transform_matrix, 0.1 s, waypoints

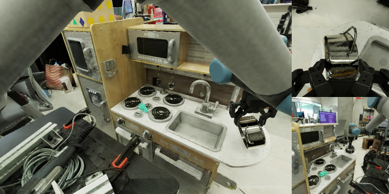R 697 -378 129, 7 -12 -99, -44 89 -14, 67. Camera 163 -341 514, 64 55 -54, 62 -78 -5
matrix: -0.894 -0.443 0.067 0.697 -0.448 0.886 -0.120 -0.378 -0.006 -0.137 -0.991 0.129; gripper: 0.067

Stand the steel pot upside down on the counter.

matrix: -0.893 -0.346 0.287 0.687 -0.449 0.694 -0.562 -0.362 -0.005 -0.631 -0.776 0.104; gripper: 0.027
